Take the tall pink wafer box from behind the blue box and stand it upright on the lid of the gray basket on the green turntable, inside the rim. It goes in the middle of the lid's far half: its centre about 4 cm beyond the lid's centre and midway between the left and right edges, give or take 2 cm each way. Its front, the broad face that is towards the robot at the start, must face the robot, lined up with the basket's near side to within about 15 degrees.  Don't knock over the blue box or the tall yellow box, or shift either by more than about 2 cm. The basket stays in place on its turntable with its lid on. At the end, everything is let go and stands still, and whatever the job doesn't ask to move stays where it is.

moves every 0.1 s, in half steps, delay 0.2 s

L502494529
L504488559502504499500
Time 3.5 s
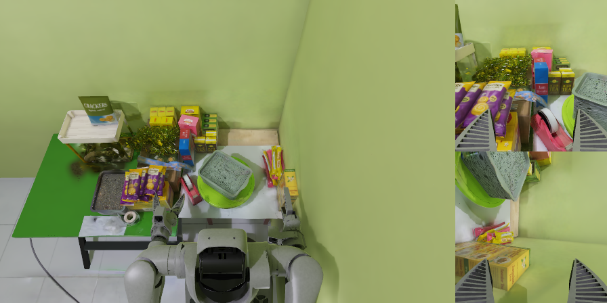C559 R562777363500533595498406533119e528718211 L432793374499537593600502501119e431738213

L505482558
L507480561504506500500
L507484571504506500500
L507482580504506500500
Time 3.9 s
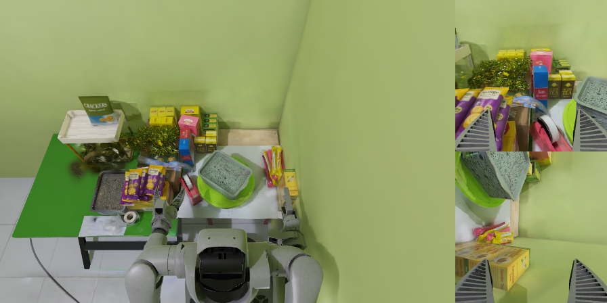C559 R562777363500533595498406533119e528718211 L432792383500537593600502499119e428749219

L505486553
L505486553504506500500
L505492565503508498500
L505490577504508500500
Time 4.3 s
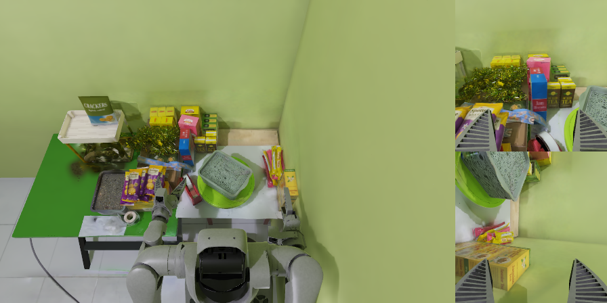C559 R562777363500533595498406533119e528718211 L433790395503535594600502496119e425763232

L503490554
L505492553504506500500
L505496565503508498500
L503494576503508498500
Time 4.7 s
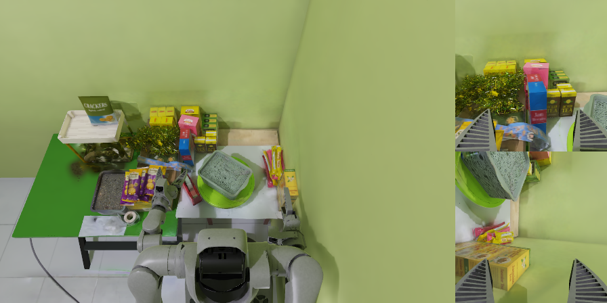C559 R562777363500533595498406533119e528718211 L434789407508533594600502491119e421772245

L502492553
L502494553503504501500
L507500564503508501500
L509500575504510500500
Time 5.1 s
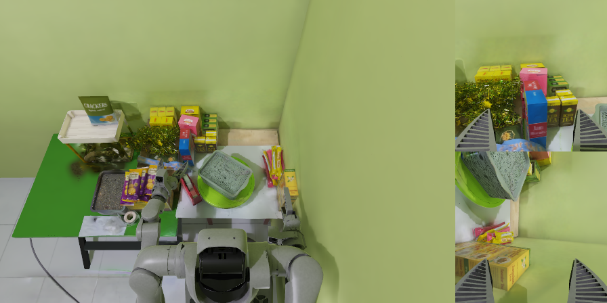C559 R562777363500533595498406533119e528718211 L434789418511532594599501488119e418778256

L504496552503506498500
L505494553503504498500
L508500566503506498500
L509500575504508500500
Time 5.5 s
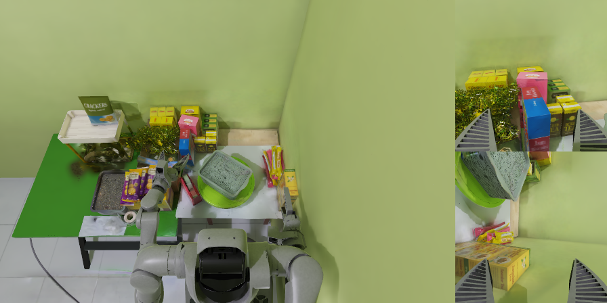C559 R562777363500533595498406533119e528718211 L435789429516530594599501483119e414780268

L506496551503506501500
L506498551503504501500
L510504565503506501500
L507504576504506500500
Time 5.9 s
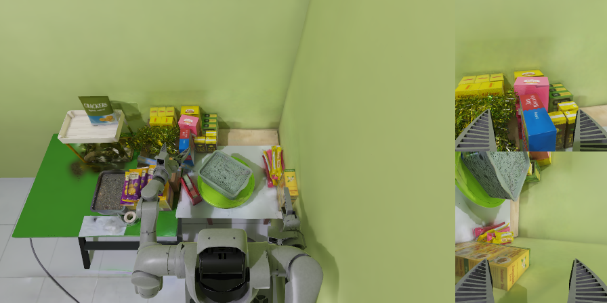C559 R562777363500533595498406533119e528718211 L436791442520529594598500479119e412781281

L501498551
L503502550
L508510559
L506508560
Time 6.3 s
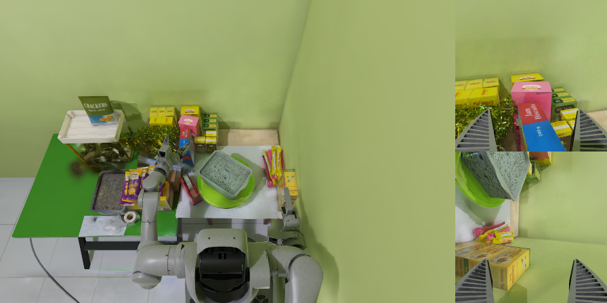C559 R562777363500533595498406533119e528718211 L437792454523527594597500477119e411781291

L505502549
L502500529
L501500525
L503504524
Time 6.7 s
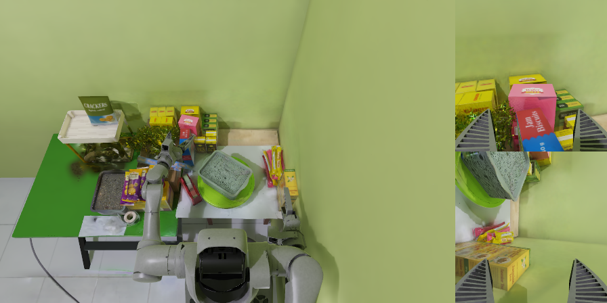C559 R562777363500533595498406533119e528718211 L439795463523527593597500476119e411780300

L505504523
L503504520
L503502517
L504500514
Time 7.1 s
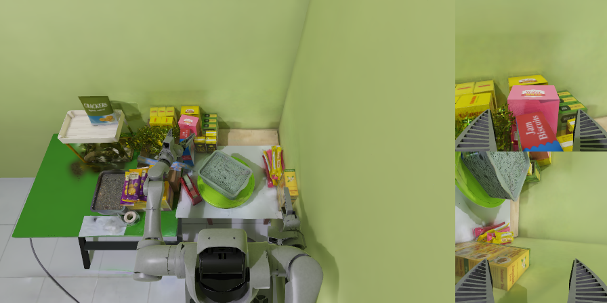C559 R562777363500533595498406533119e528718211 L440796468523527594597500476119e412780304

L503500512
L502502511
L502502511
L502502511
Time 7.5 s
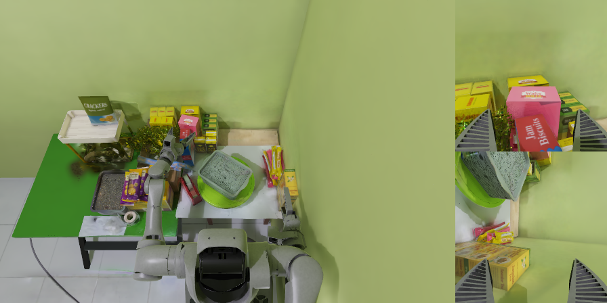C559 R562777363500533595498406533119e528718211 L440797470523527594597500476119e412780306

L501500506
hold
hold
hold
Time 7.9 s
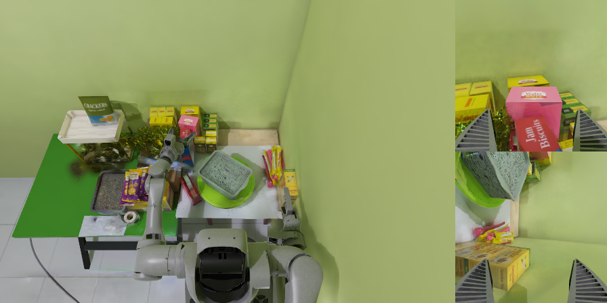C559 R562777363500533595498406533119e528718211 L440797471523527594597500476119e413779307

L501500506
L501502509
L502504511
L504504510
L504502510
L502502511
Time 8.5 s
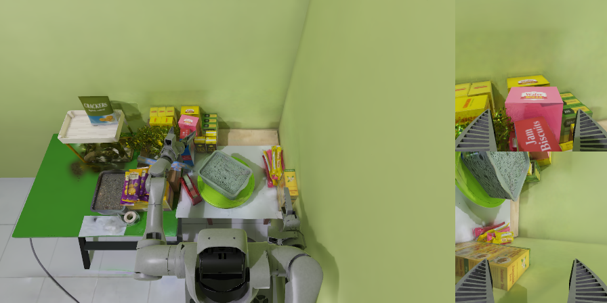C559 R562777363500533595498406533119e528718211 L441798473523527594597501476119e413779309

L502504511
L502504511
L502504511
L502504511
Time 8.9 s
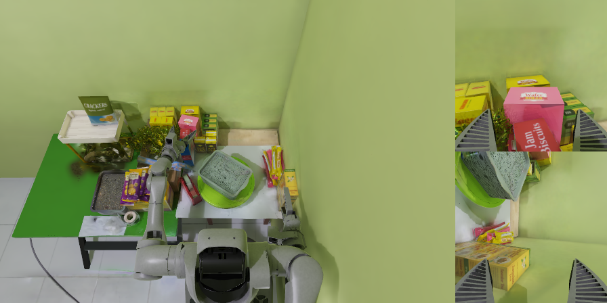C559 R562777363500533595498406533119e528718211 L441799475523527594597501476119e413779310

L504502510
L504502510
L504504510
L502504511
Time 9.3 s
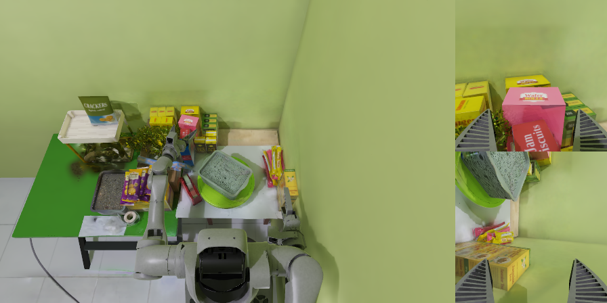C559 R562777363500533595498406533119e528718211 L442800477523527594597501476119e414778312

L502504511
L502502511
L504504510
L502504511
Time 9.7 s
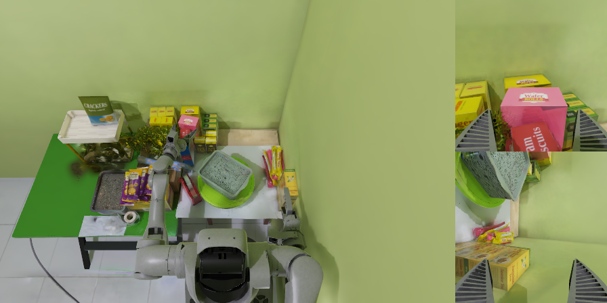C559 R562777363500533595498406533119e528718211 L442800479523527594597501476119e414778314

L502504511
L502502511
L504502510
L504504510
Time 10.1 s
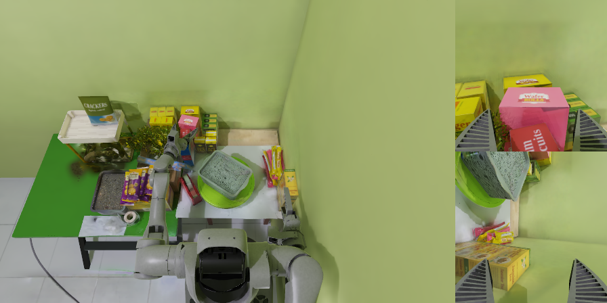C559 R562777363500533595498406533119e528718211 L443801480523527594597501476119e415777316

L504504510
L502504511
L502504511
L502504511
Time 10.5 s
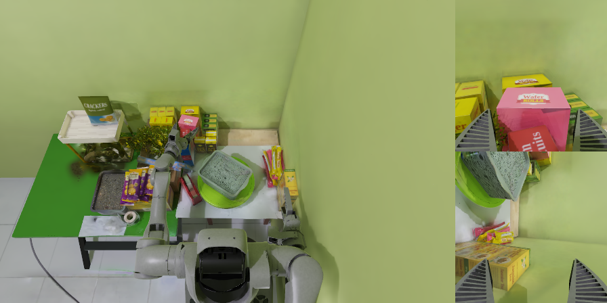C559 R562777363500533595498406533119e528718211 L443802482523527594597501476119e415777317

L504502510
L501500506
hold
hold
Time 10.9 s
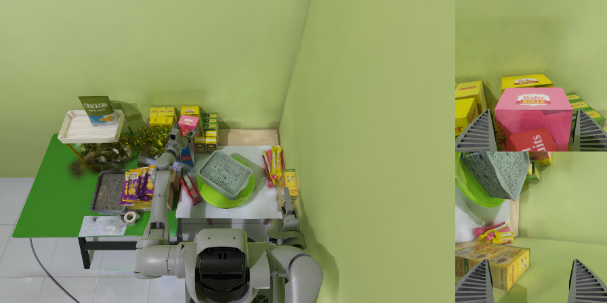C559 R562777363500533595498406533119e528718211 L444803484523527594597501476119e416776319

hold
L500500500500502500460
L500500500500502500460
L500500500500500500460
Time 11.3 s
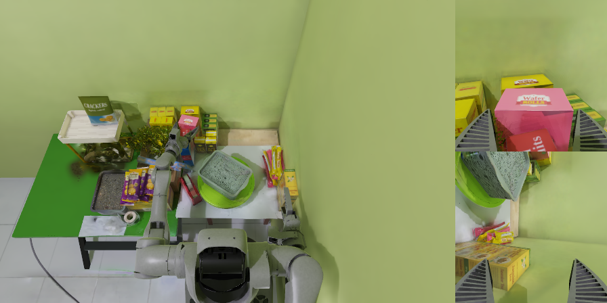C559 R562777363500533595498406533119e528718211 L444803484523527594597501476119e416776319

L500500500500500500460
L500500500500500500460
L500480500
L500462500
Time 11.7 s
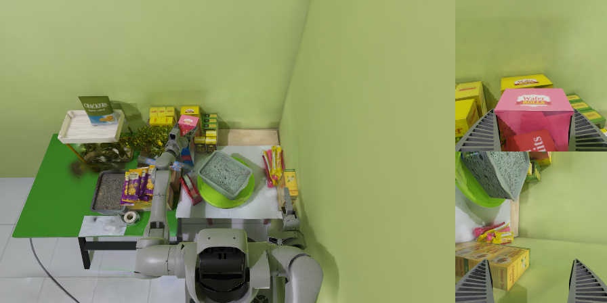C559 R562777363500533595498406533119e528718211 L444803484523527594597501476106e415776319

L500428500
L498406501
L498388501
L497378502
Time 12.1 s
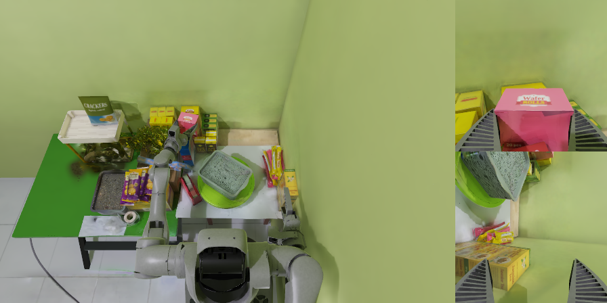C559 R562777363500533595498406533119e528718211 L444794484523527593597501476106e415775320

L498372504
L499370503
L507372500
L513372499
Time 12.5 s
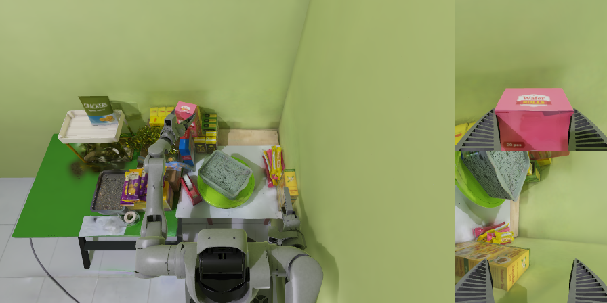C559 R562777363500533595498406533119e528718211 L444772484523528593597501476105e413772326

L535406492
L557440486
L569464483
L540476489
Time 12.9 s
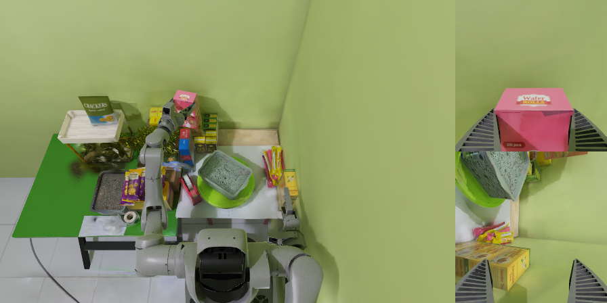C559 R562777363500533595498406533119e528718211 L449752483523527594597501476105e415767334

L536488475502502499490
L542498457500502500490
L554506447499504498490
L534504464
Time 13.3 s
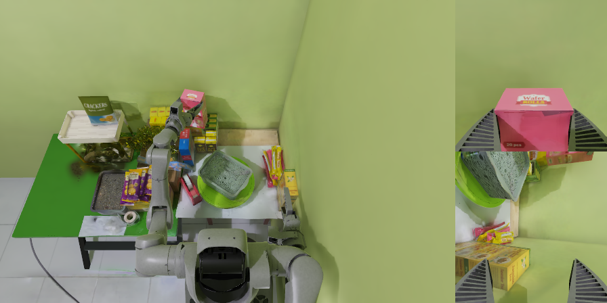C559 R562777363500533595498406533119e528718211 L458748478524526594597501475105e419768336

L530506460500506500490e493512478
L534506446500510500490e485514472
L539508438500512500490
L525508456500508500490
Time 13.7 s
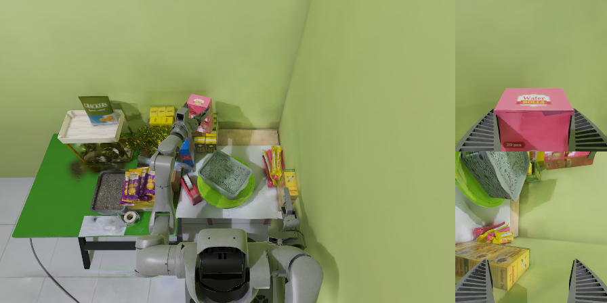C559 R562777363500533595498406533119e528718211 L467748470528526593596500471105e421771332

L528508454500510500490
L535508443500512500490
L537508435500514500490
L525508454500510500490
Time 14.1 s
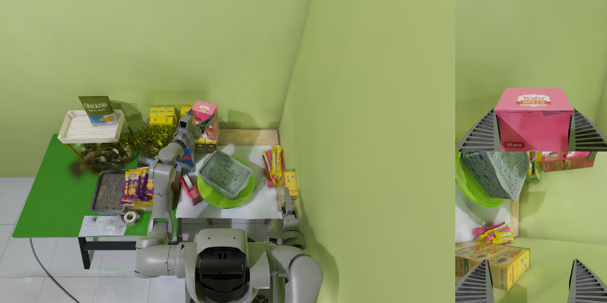C559 R562777363500533595498406533119e528718211 L473749459534526590594500465105e420774326

L524508455500510500490
L532508442500514500490
L537510435500516500490
L524510455500510500490
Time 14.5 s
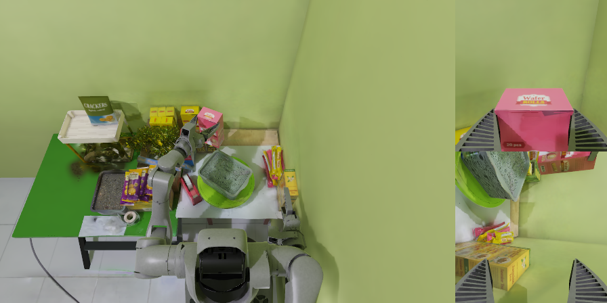C559 R562777363500533595498406533119e528718211 L479750449542525587590500457105e418776321

L524510455500508500490
L531508443500510500490e478504464
L536510433500512500490e473504460
L517510459501506502490
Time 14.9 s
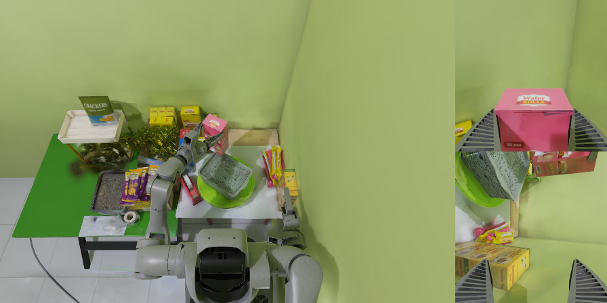C559 R562777363500533595498406533119e528718211 L486751438549525584586500450105e416778314

L523510457500506500490
L529510449
L531512448500506500490
L525512456e491504470
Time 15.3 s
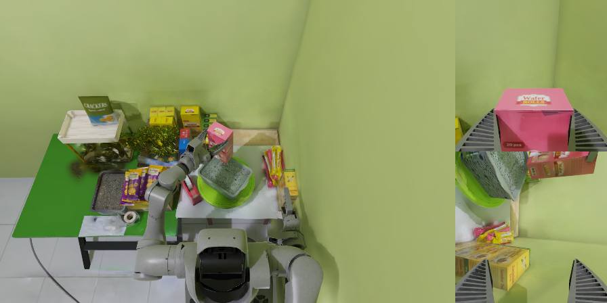C559 R562777363500533595498406533119e528718211 L491753428553525581584501445105e413779308

L517506471
L514506477
L513506480
L513504483
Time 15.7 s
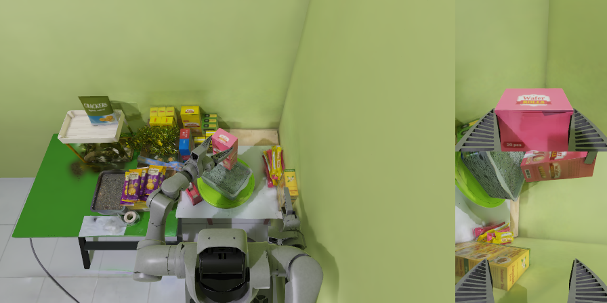C559 R562777363500533595498406533119e528718211 L495755421554525580583501444105e412780303

L509502488e485496488
L507502489e481494488
L504504491
L505502490
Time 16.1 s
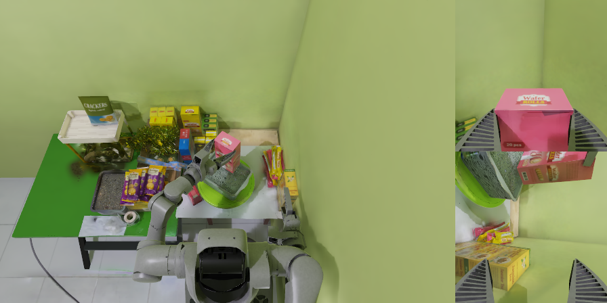C559 R562777363500533595498406533119e528718211 L498756418555525580582500443105e412780301

L507500489
L506500491e484492493
L506500494e478490495
hold
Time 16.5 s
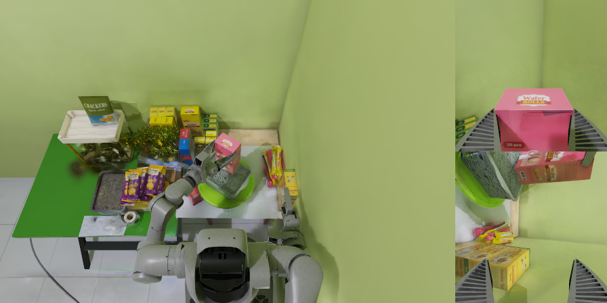C559 R562777363500533595498406533119e528718211 L499757416555525580582501443105e411780299

hold
hold
hold
L502504499
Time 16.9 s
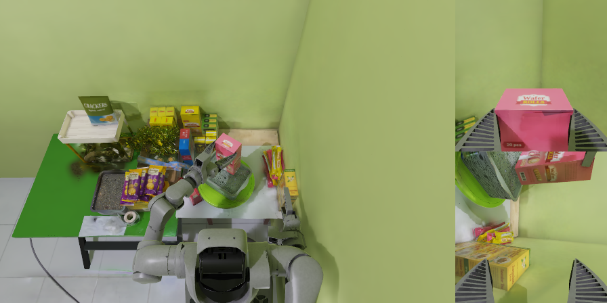C559 R562777363500533595498406533119e528718211 L499757415554525580583501444105e408779299

L502510499
L499512498
L497512499e471484492
L498512501e467482492
L497514502
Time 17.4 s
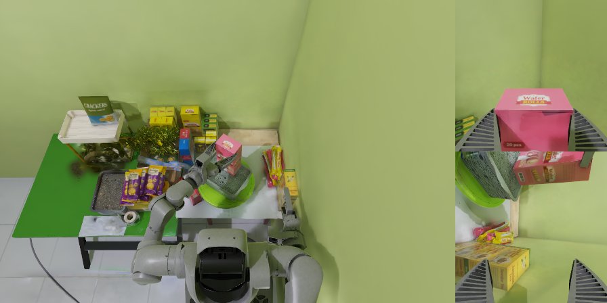C559 R562777363500533595498406533119e528718211 L500758415555525580582500443105e407778298

L500514500
L500512500
L498512501e478486495
L500512500e475484494
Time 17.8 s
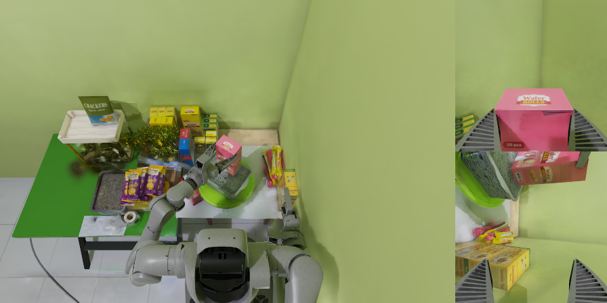C559 R562777363500533595498406533119e528718211 L500760415555525580582501443105e403776296

L499512498
L499512498
L500512500
L500514500
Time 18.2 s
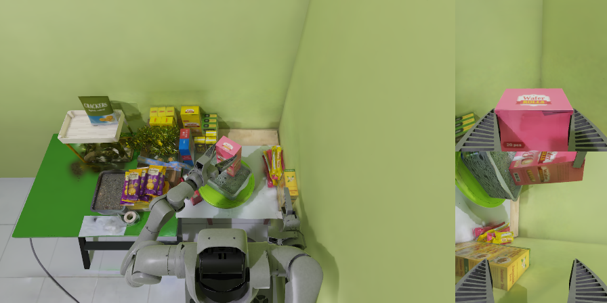C559 R562777363500533595498406533119e528718211 L499762415555525580582501443105e399774295

L500500500
L500500500500500500490
L500500500
hold
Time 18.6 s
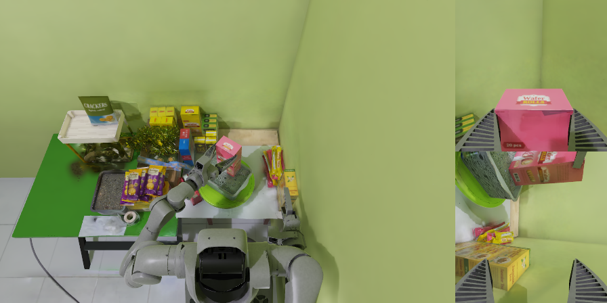C559 R562777363500533595498406533119e528718211 L500762415555524580583501444105e399774295

hold
L500500500500500500517
L500500500500500500517
L500500500500500500516
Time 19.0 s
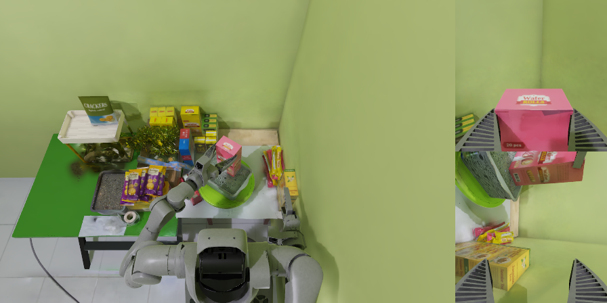C559 R562777363500533595498406533119e528718211 L500762415555524580583500444104e399774295

hold
hold
hold
hold
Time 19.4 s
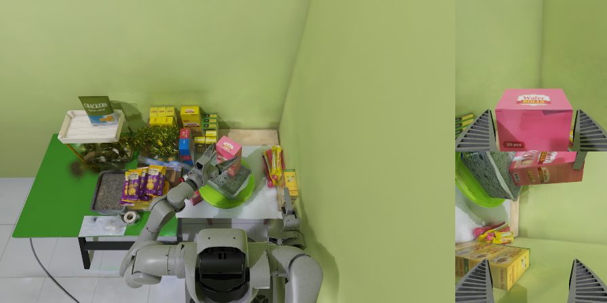C559 R562777363500533595498406533119e528718211 L500762415555524580583500444119e399774294

L486500481
L476500465
L485504469
L489506471
L488502472
L490502473
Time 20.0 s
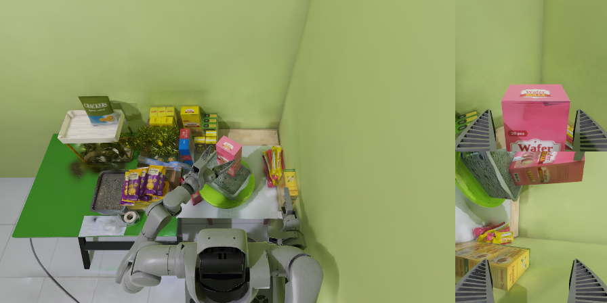C559 R562777363500533595498406533119e528718211 L495762411554524581583501444119e396772287

L493502478
L494502483
L496502486e483484484
L497502488e484484486
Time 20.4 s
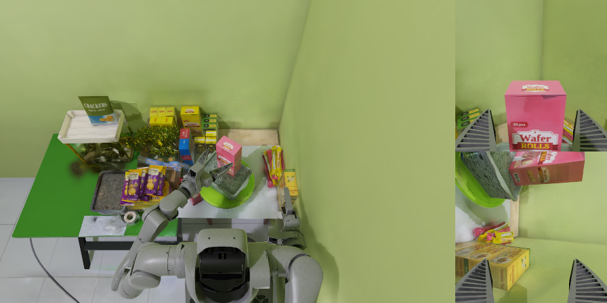C559 R562777363500533595498406533119e528718211 L493762407554524581583501444119e394771282

L495500489
L494500487
L497500488
L499500491
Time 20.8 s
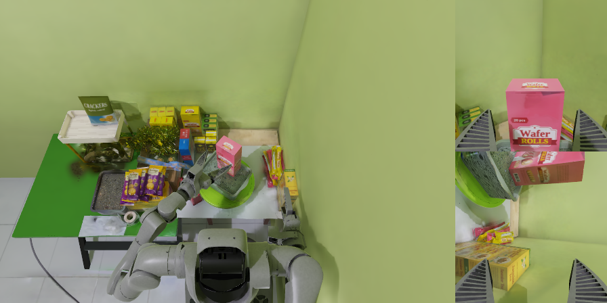C559 R562777363500533595498406533119e528718211 L491762405554524580583501444119e392769279

L500498496
hold
L503498498
L503498498
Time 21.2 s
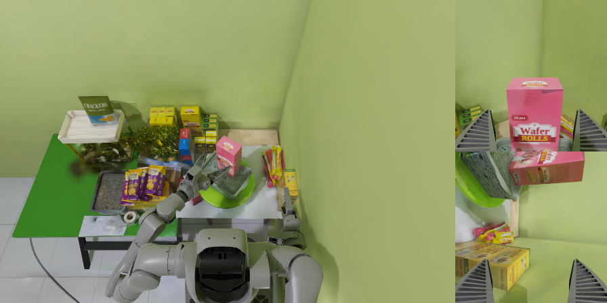C559 R562777363500533595498406533119e528718211 L491762404554524580583501444119e392768277

hold
hold
hold
hold
hold
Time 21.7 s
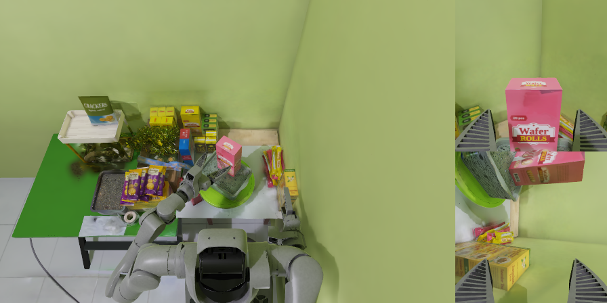C559 R562777363500533595498406533119e528718211 L491762404555524580583500444119e392768277

hold
hold
hold
hold
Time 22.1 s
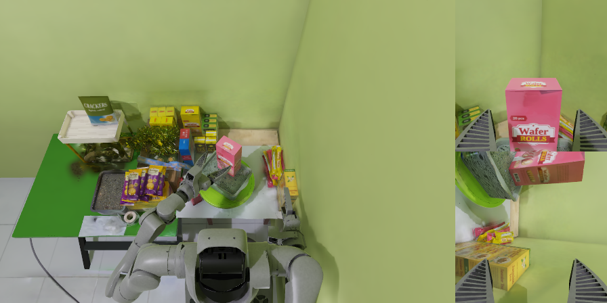C559 R562777363500533595498406533119e528718211 L491762404555524580583500444119e392768277

hold
hold
hold
hold
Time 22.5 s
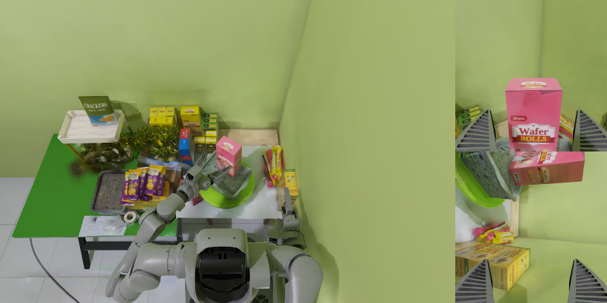C559 R562777363500533595498406533119e528718211 L491762404555524580583500444119e392768277

hold
hold
hold
hold
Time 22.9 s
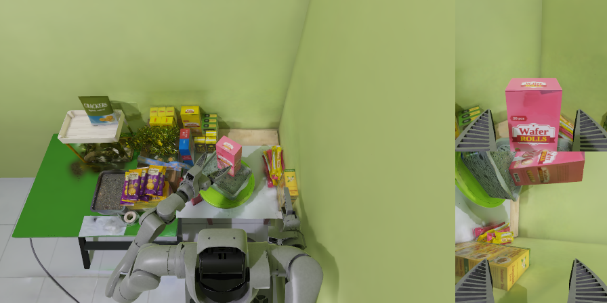C559 R562777363500533595498406533119e528718211 L491762404555524580583500444119e392768277

done
